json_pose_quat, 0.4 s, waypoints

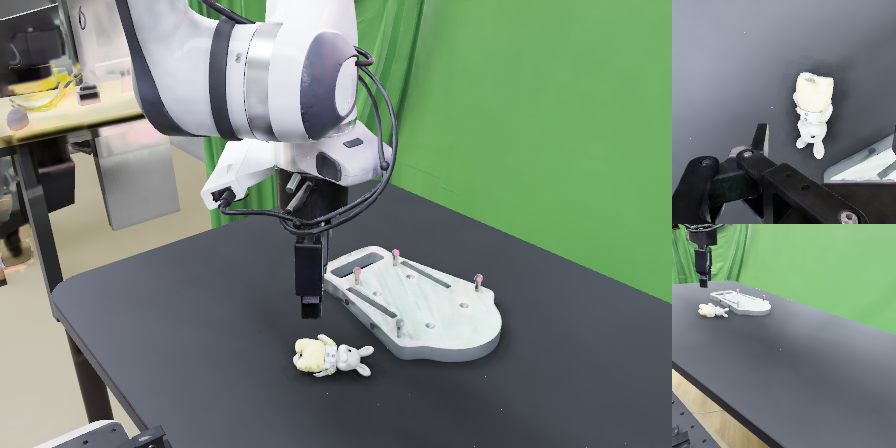R 391 257 108, 0 1 -100, 62 79 0, 88. Camera 69 -237 499, 52 73 -45, 81 -58 0
{"arm": {"position": [0.391, 0.257, 0.108], "rotation": [0.002, -0.325, -0.946, -0.003], "gripper": 0.088}}

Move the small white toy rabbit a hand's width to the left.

{"arm": {"position": [0.391, 0.256, 0.110], "rotation": [0.001, -0.321, -0.947, 0.000]}}
